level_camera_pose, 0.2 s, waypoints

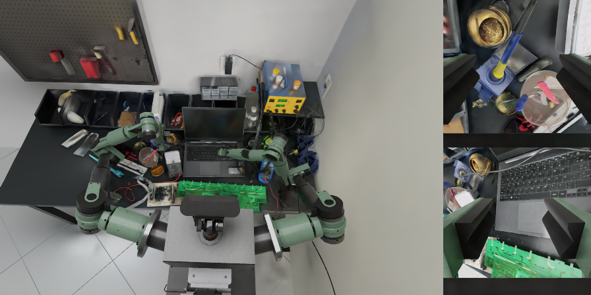R 38 1081 580, -55 73 41, 82 56 9, 44. L -296 1134 688, -1 97 24, 10 24 -97, 67. Camera 1294, 2 87 50, 100 -2 0
R510770395445573541582556509044 L426783422499597524510524403067

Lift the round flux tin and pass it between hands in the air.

R510770395446574541582556508044 L420789408500599513486513402073
